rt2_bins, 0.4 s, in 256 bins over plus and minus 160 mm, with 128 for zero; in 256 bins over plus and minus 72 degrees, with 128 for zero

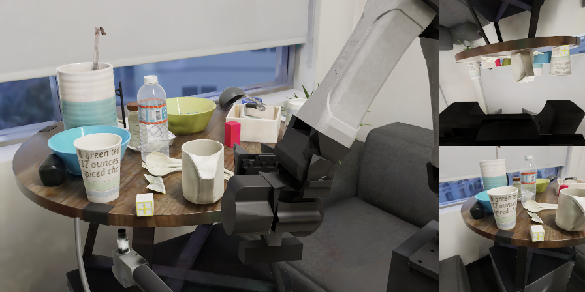R 278 180 139, 90 -41 -14, 42 90 11, 46. Camera -195 672 405, 70 -62 -36, -67 -74 0

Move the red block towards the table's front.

0 140 91 136 172 132 110 94
